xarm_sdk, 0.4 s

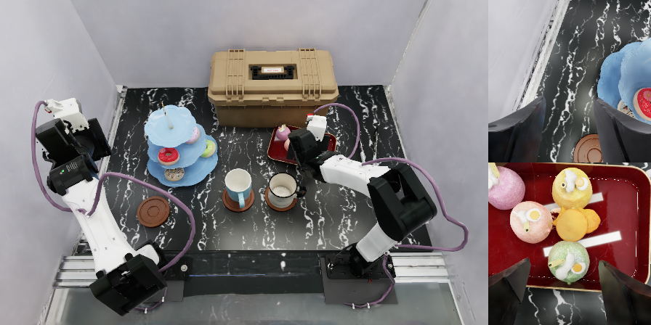R 373 -175 77, 79 -19 -58, -22 -97 1, 70. L 277 443 286, 84 27 -48, 31 -95 1, 49. Camera -184 20 947, 51 2 -86, -1 -100 -3
right.set_servo_cartesian([372.7, -175.1, 77.4, 179.1, -54.6, -12.2])
right.set_gripper_position(660)
left.set_servo_cartesian([276.8, 443.1, 285.8, 179.3, -61.5, 18.5])
left.set_gripper_position(461)

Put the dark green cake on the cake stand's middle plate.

right.set_servo_cartesian([374.8, -177.0, 52.9, 178.5, -54.7, -11.9])
right.set_gripper_position(647)
left.set_servo_cartesian([276.9, 443.0, 285.8, 179.2, -61.5, 18.5])
left.set_gripper_position(470)
